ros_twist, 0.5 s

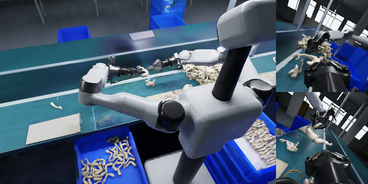R 594 105 189, 8 97 -22, 84 6 54, 0. L 513 142 235, -2 -97 -24, -89 -9 45, 8. Camera -370 440 981, 68 -19 -71, -28 -96 0

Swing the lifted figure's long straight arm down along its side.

right_twist: {linear: {x: 0.004, y: 0.061, z: 0.046}, angular: {x: 0.00, y: 0.00, z: 0.00}}
right_gripper: {position: 0.000}
left_twist: {linear: {x: 0.000, y: 0.000, z: 0.000}, angular: {x: 0.00, y: 0.00, z: 0.00}}
left_gripper: {position: 0.000}
